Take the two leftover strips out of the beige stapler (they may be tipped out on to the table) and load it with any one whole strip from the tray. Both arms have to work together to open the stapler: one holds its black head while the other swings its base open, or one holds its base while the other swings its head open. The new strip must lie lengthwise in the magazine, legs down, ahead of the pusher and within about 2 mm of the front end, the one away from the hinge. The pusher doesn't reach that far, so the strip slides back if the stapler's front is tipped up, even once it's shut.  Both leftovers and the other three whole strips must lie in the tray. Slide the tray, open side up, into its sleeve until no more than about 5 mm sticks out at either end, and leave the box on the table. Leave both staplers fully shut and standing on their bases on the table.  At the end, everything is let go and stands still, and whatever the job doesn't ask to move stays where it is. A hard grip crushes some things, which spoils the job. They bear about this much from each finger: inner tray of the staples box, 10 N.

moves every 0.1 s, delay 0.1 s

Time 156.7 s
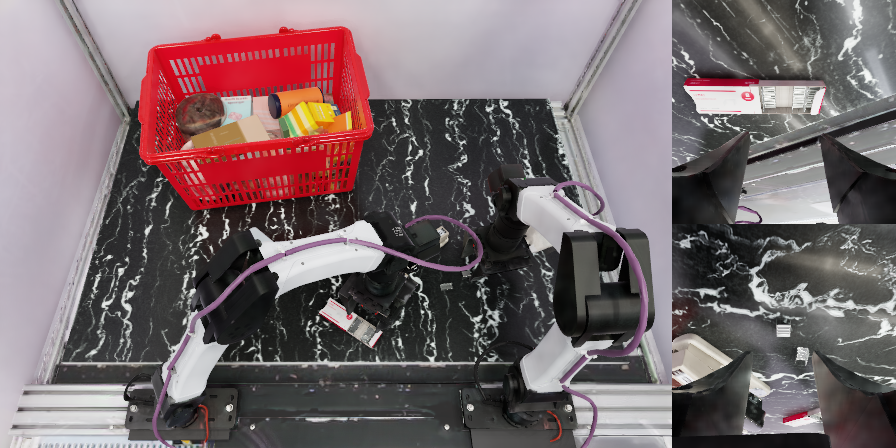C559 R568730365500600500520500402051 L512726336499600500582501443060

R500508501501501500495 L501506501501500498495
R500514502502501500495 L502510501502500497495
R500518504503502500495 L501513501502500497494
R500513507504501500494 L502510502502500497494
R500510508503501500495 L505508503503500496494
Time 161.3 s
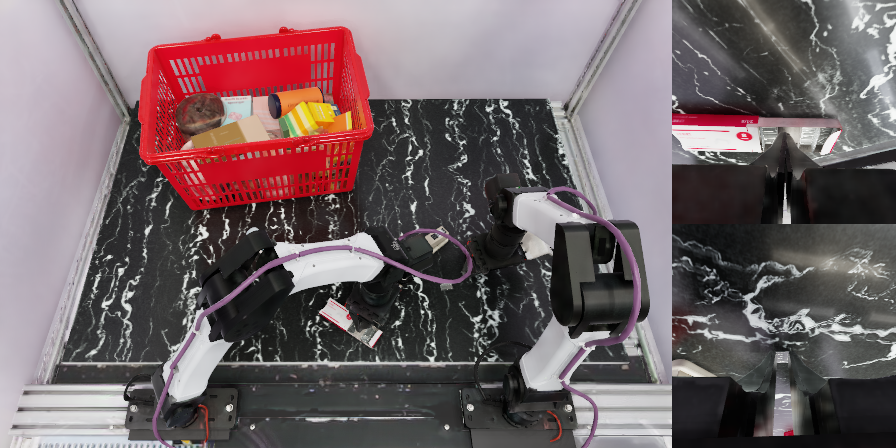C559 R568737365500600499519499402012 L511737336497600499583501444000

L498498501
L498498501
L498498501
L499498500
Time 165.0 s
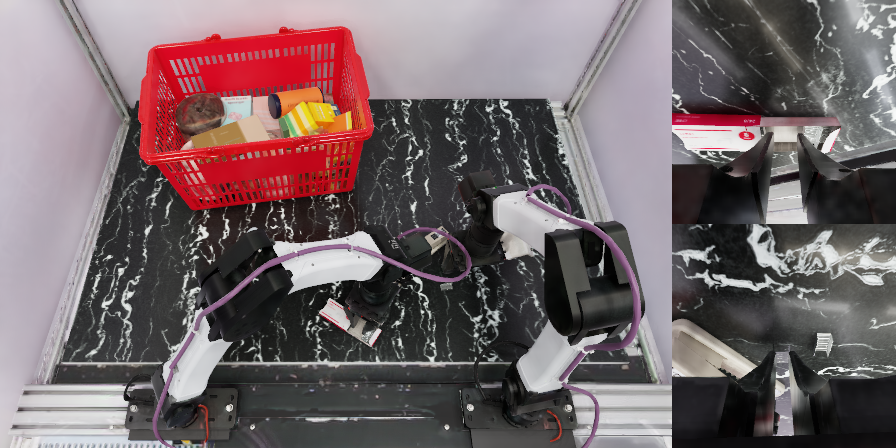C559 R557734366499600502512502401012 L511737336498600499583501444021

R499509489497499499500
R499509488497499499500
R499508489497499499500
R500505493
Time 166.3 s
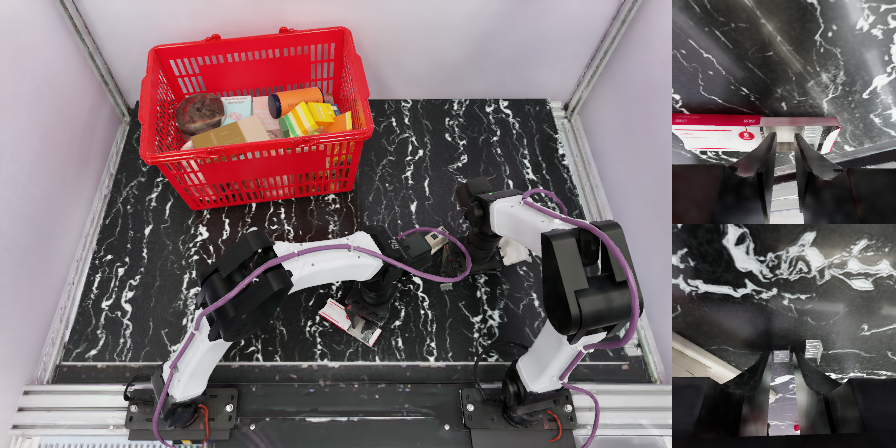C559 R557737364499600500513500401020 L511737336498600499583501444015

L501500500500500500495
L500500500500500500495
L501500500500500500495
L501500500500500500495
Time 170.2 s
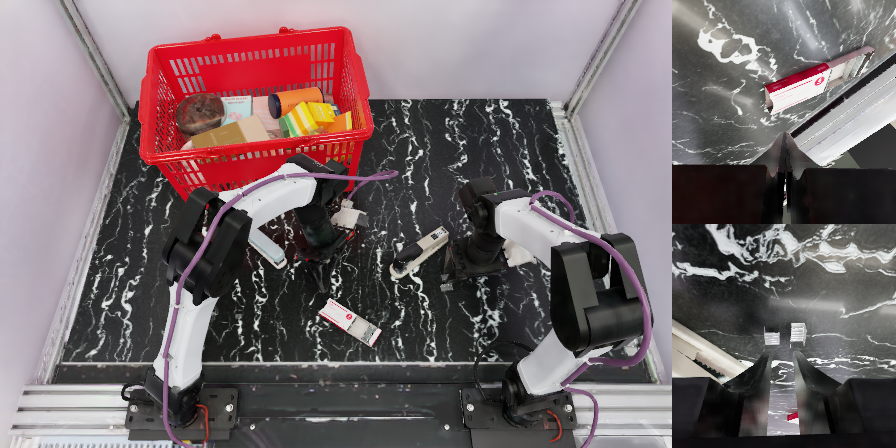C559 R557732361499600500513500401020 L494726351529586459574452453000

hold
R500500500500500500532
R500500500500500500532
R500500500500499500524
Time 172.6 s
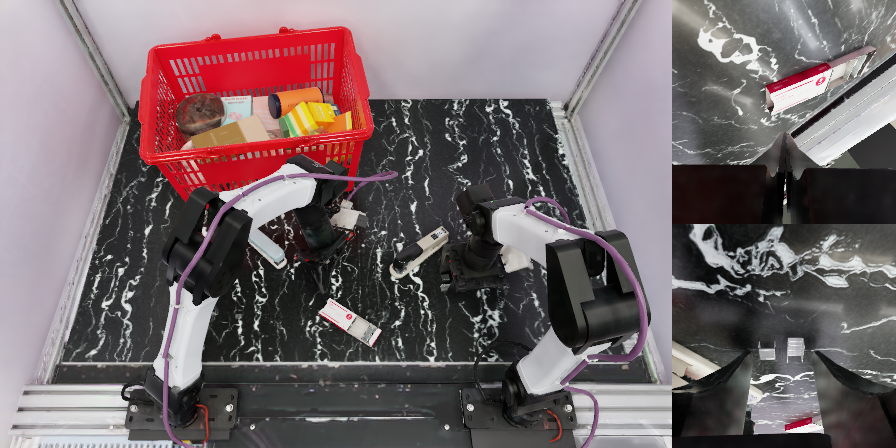C559 R557737360499600500514500401051 L494727351529586459575452453000

hold
hold
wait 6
R500500500499500499495
R500500500499500499495
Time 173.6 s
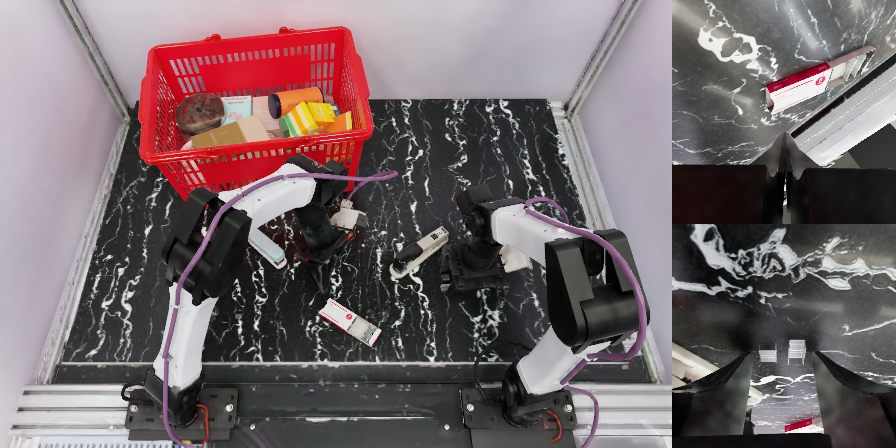C559 R557737360499600500514501401051 L494726351529586459574453453000

R500500500499500499494
R501500500499500499494
R501499500499500499495
R501499500500500500494
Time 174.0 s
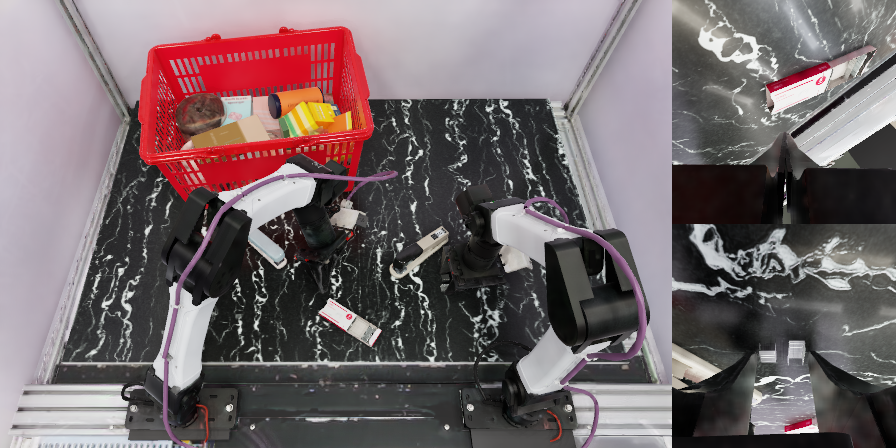C559 R557737360499600500514500401043 L494726351529587459575453453000

R500499501500500500494
R500499502501500500495
R499499502501500500494
R500498502501500500494
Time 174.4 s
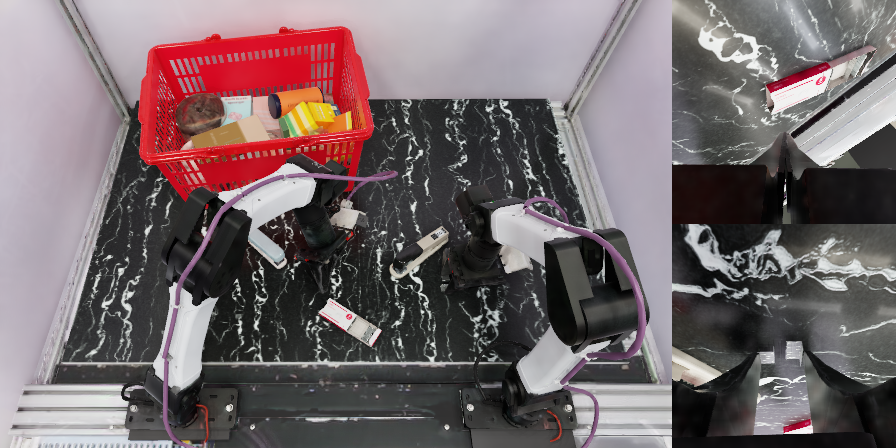C559 R557737359499600499514500401037 L494726351529587459575453453000

R500499502501500500494
R500498502501500500494
R500499502500500500494
R500499502500500500494
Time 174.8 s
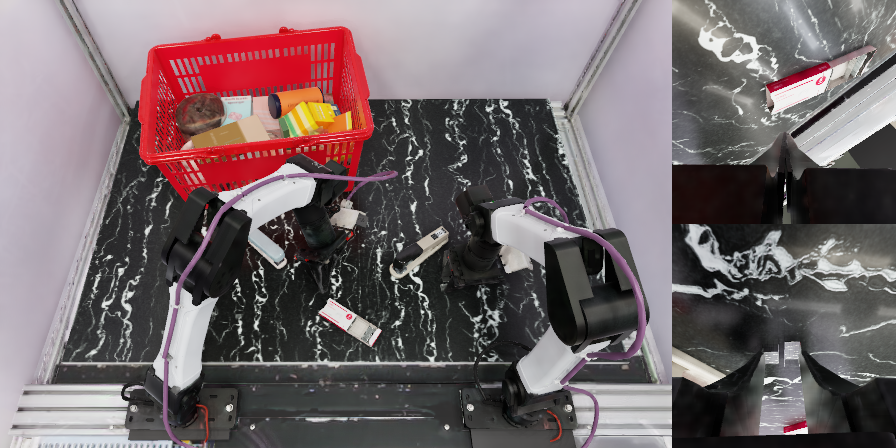C559 R557737359500600499514500401029 L494726351529587459575453453000

R500499502500500500494
R499500501500500500494
R500500499500500500495
R500500499500500500495
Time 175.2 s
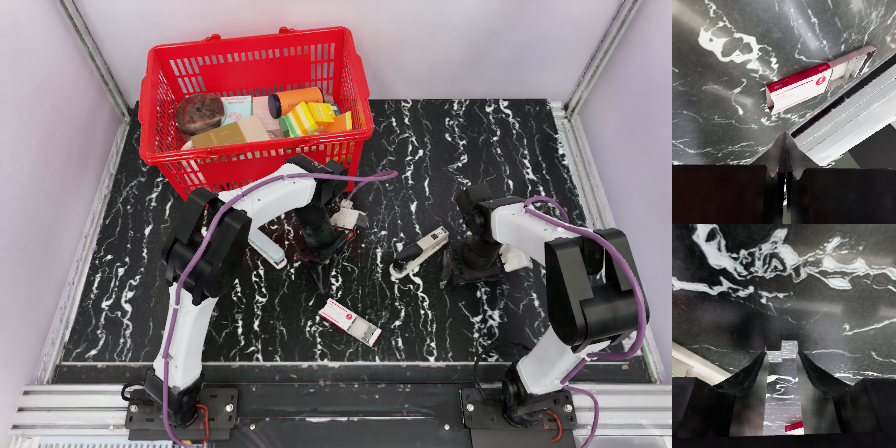C559 R557737360499600500514500401025 L494726351529587459575453453000

R500500499500500500507
hold
hold
hold
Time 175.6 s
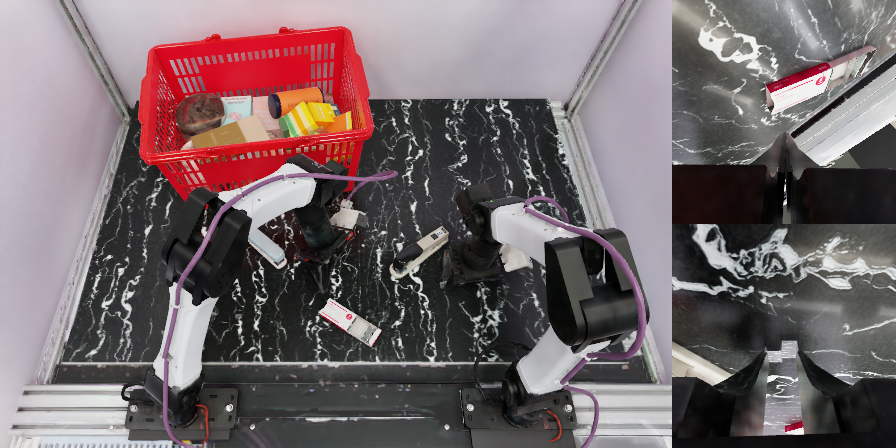C559 R557737360499600500514500401025 L494726351529587459575453453000

R500484499
R499467499
R487460495500493500500
R474458490502487500500
R463472480500481500500
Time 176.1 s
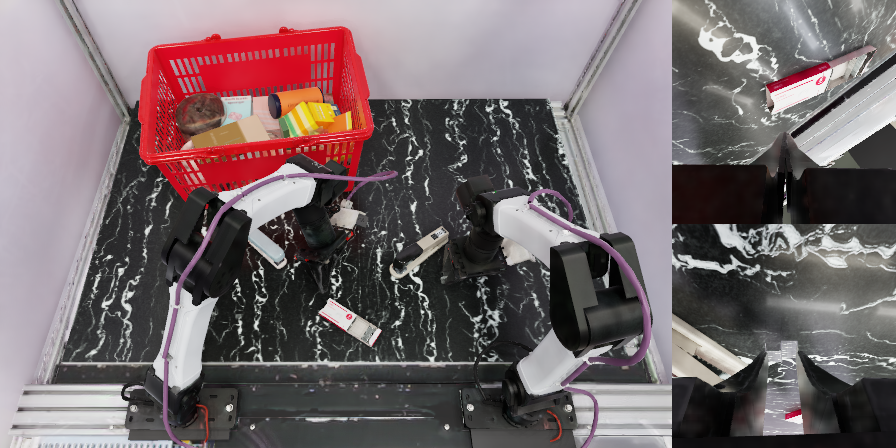C559 R555730361500600500517500401025 L494726351529587459575453453000

R459486474498478500500
R471494480498484500500
R471496484499484501500
R467497485500483501500
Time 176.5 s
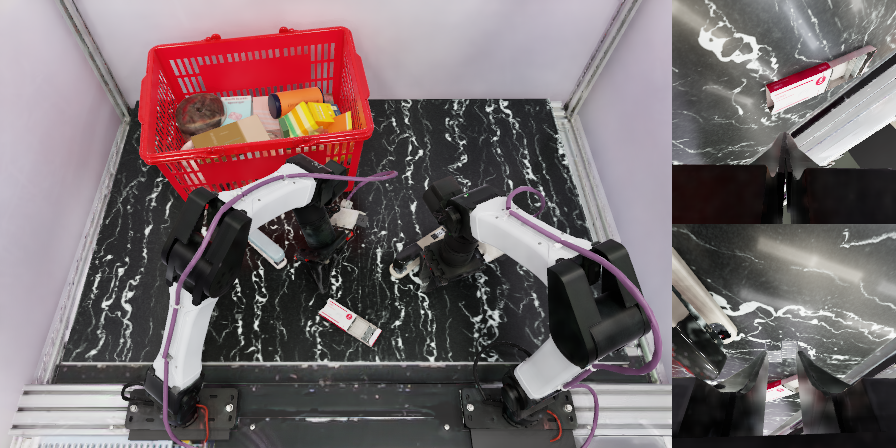C559 R543725354500600500537499407025 L494726351529587459575453453000

R471498488500485501500
R465499486500482501500
R465500486500482501500
R471499489500485501500
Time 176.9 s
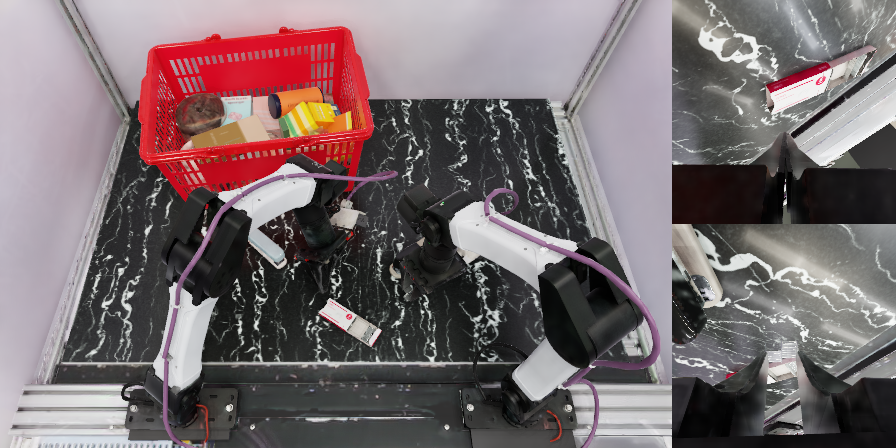C559 R534725349500600500552500415025 L494726351529587459575453453000

R466499487501483502500
R466499487501482503500
R470499490501485503500
R469500489502485503500
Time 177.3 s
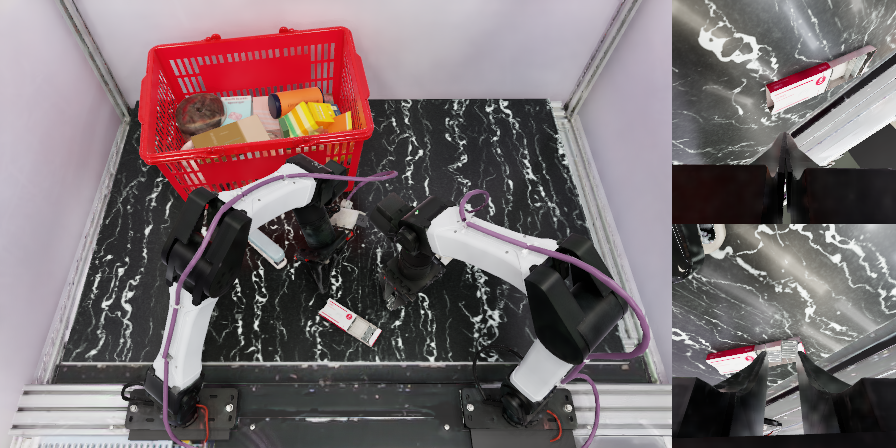C559 R525725344500600500566500425025 L494726351529587459575453453000

R472500492503487504500
R472499494503487505500
R473499496503488505500
R478499499503492505500
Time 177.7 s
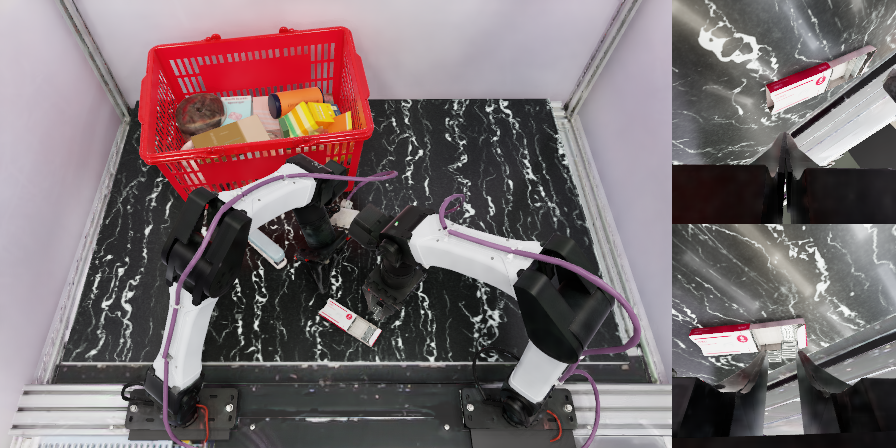C559 R518725340499600501576501435025 L494726351529587459575453453000

R482502501503494504500
R484504501502495504500
R484505501502495504500
R484506501502495504500
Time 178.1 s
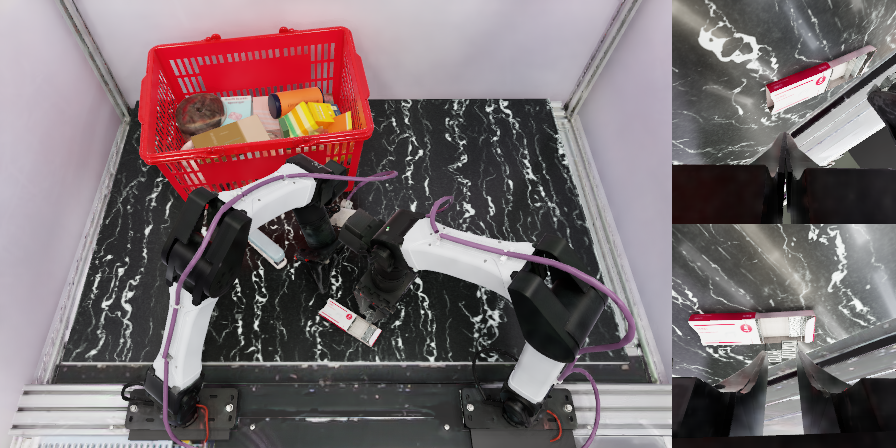C559 R515725339498600502580503440025 L494726351529587459575453453000

R484505501502495504500
R484505500502495504500
R486504501502496504500
R488502502502497504500
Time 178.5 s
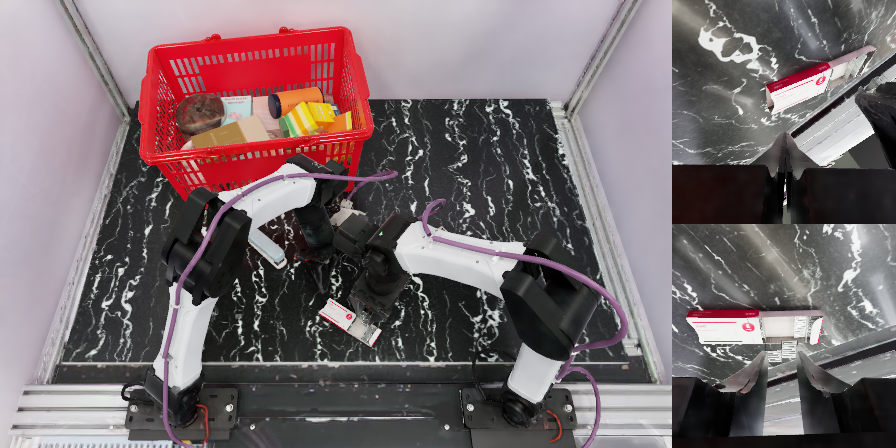C559 R512727338497600502582504443025 L494726351529587459575453453000

R491501503502498504500
R492501503501498503500
R493501502501499503500
R494501501
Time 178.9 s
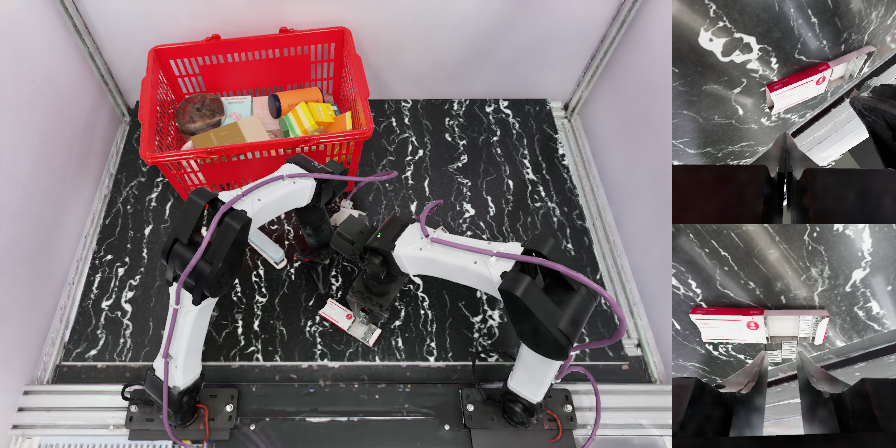C559 R511727338496600503583505444025 L494726351529587459575453453000

R495500501
R497500500
hold
hold
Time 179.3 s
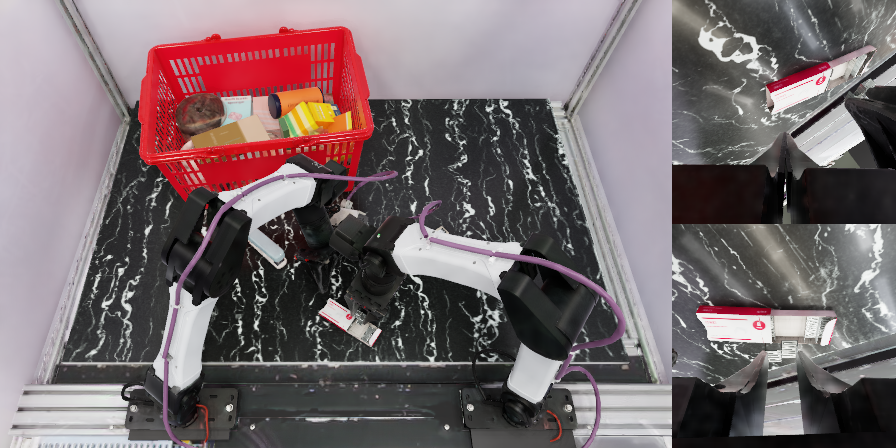C559 R510727339494600504583507445025 L494726351529587459575453453000

hold
hold
hold
R500505496498499497500
